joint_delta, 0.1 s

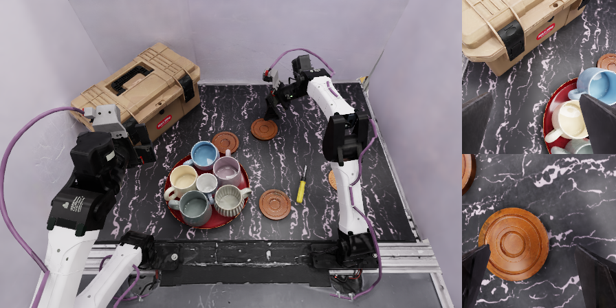R joints 10 147 135 -52 -45 -42, 535 -109 82, 18 75 -64, 91 -37 -17, 91. L joints -12 39 57 -41 -18 -9, 235 300 304, 92 12 -36, 14 -99 4, 92. Camera -126 22 852, 51 2 -86, 0 -100 -3

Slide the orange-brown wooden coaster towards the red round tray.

R508543563428470459500
